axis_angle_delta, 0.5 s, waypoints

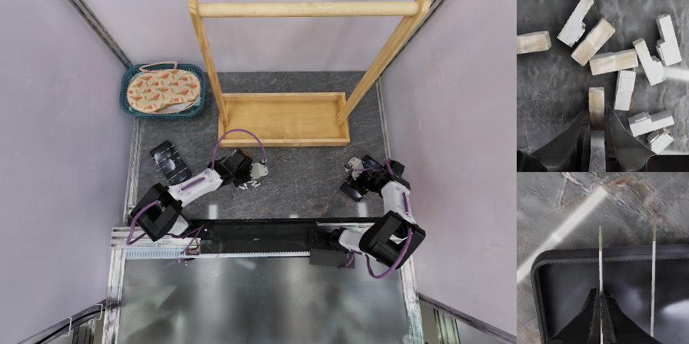R 243 -375 26, 28 40 -87, 80 -59 -1, 0. L 231 78 18, 13 -46 -88, -96 -29 1, 8. Camera 47 10 1004, 21 2 -98, 9 -100 0

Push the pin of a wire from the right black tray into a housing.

right position: 0.5 0.2 3.4; rotation: -0.46 -0.88 -0.11 7.1; gripper: 0.0
left position: 0.6 -0.8 3.3; rotation: -0.55 -0.72 -0.43 7.4; gripper: 0.0
